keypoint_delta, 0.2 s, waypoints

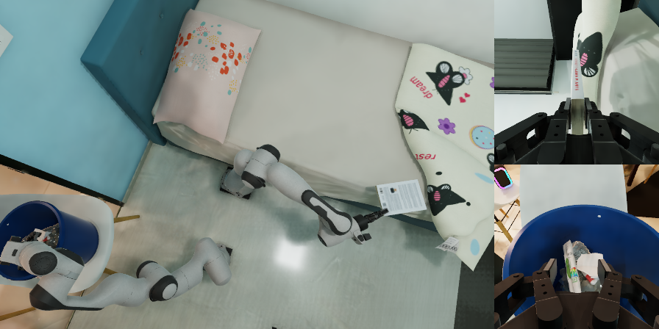R -836 1173 16, -69 71 15, 21 1 98, 51. L 642 1415 182, 91 3 40, -3 100 0, 14. Camera 1742, 0 96 28, 100 0 0

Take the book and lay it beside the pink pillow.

R500500500501500504499500496 L440479514515480456513507455
